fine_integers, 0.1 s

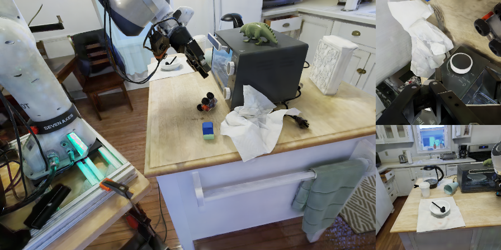R 432 -240 140, 0 -74 -67, 45 60 -66, 55. Camera -27 -644 392, 51 61 -61, 69 -71 -12
43215,-23995,14027,6210,26423,-11645,5481

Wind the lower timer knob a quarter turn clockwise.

43528,-25059,12588,6200,26439,-11627,5550
